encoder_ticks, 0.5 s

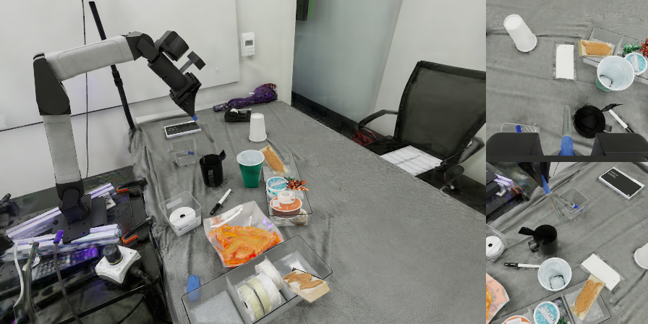R joints 9 104 110 -61 4 11, 419 62 279, 57 2 -82, -4 -100 -5, 14. Camera 250 -732 617, 33 75 -57, 90 -44 -5
2148,3227,3295,1350,2092,2173,14

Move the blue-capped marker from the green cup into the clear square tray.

2395,3097,3077,1422,2217,2413,0
